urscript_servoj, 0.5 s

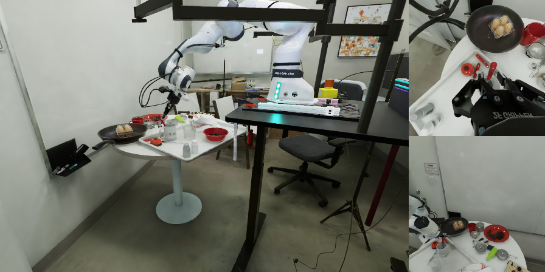R joints -21 72 39 -98 56 196 74, 667 114 154, 43 30 -85, 57 -82 0, 40. Camera -173 1008 473, 49 -80 -35, -86 -52 -1
servoj([-0.3658, 1.2586, 0.6729, -1.7032, 0.9698, 3.4171, 1.2921])
rq_move(132)

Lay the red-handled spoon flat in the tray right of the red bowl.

servoj([-0.3456, 1.3150, 0.6592, -1.6261, 0.9562, 3.3980, 1.2929])
rq_move(133)
